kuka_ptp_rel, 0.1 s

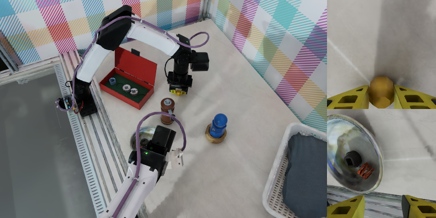R joints 45 63 38 -42 -16 63, 136 -108 90, 7 44 -90, -24 -87 -44, 36. L joints -22 125 93 -58 0 -77, 379 153 16, -1 0 -100, 82 -57 -1, 22. Camera 46 -413 865, 23 50 -83, 91 -42 0

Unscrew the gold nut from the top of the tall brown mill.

R: PTP_REL {A1 0.11, A2 -0.15, A3 -0.13, A4 0.16, A5 0.15, A6 0.03}
R: GRIP(35.3)
L: GRIP(15.9)
